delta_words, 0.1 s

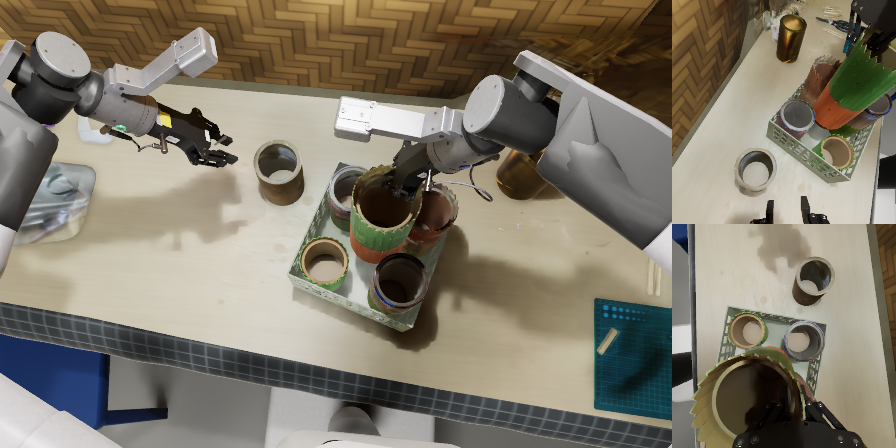R 80 669 260, -35 93 9, 23 -1 97, 10. L -174 698 323, 59 80 3, 25 -16 -95, 30. Camera 1010, 0 96 27, 100 0 0

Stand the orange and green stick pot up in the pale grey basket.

R down 5 tipaway 0 close 10 L right 0 close 1
